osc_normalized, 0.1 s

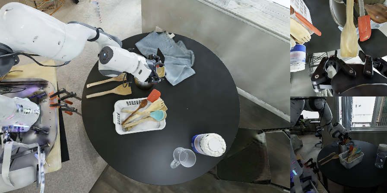R 765 36 234, 71 -2 -71, 26 94 24, 74. Camera 593 -284 938, 7 28 -96, 97 -23 0

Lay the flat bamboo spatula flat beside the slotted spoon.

[0.000, 0.000, 0.000, 0.000, 0.000, 0.000, -0.59]
